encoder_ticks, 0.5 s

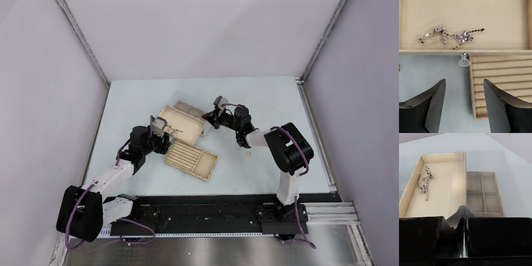R joints 27 109 51 55 -34 -3, 402 4 150, 49 87 -5, 87 -49 3, 0. L joints -17 66 28 5 11 6, 303 185 106, 74 -43 -52, -49 -87 2, 52. Camera -177 4 972, 51 2 -86, -1 -100 -3
2350,3285,2623,2676,1662,2013,0,1859,2793,2366,2101,2177,2118,52

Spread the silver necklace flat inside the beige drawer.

2350,3285,2623,2676,1662,2013,0,1848,2805,2349,2132,2158,2113,52
